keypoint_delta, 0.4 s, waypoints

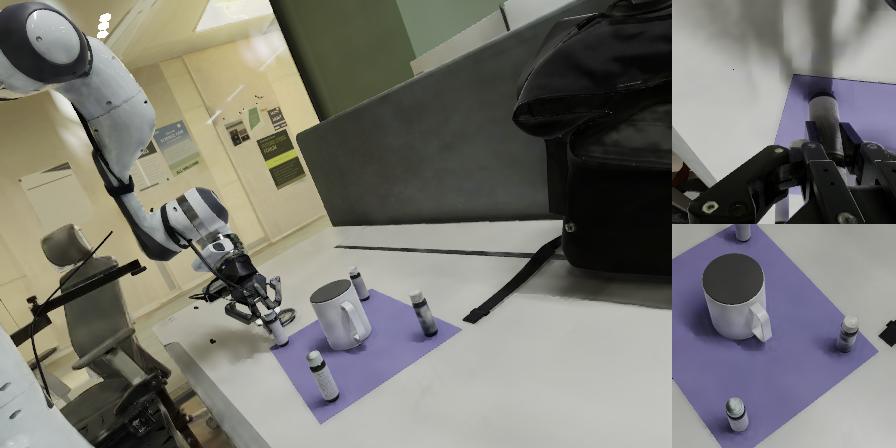R -272 316 815, 31 81 -50, 86 0 52, 21. Camera 364, -8 20 98, 92 38 0

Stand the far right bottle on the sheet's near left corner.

R508502496483498489518498508
